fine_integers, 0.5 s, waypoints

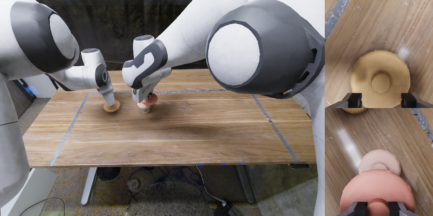R 592 100 128, 1 1 -100, 88 -48 0, 20. L 643 331 59, -1 0 -100, -86 -51 1, 42. Camera 20 37 629, 69 0 -72, -2 -100 -1
59233,10034,12779,-27016,-15932,-258,2047,64333,33081,5874,27233,-15574,-83,4202

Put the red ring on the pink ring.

61427,13197,10557,-27099,-15833,6,0,64334,33081,5874,27233,-15574,-83,4277
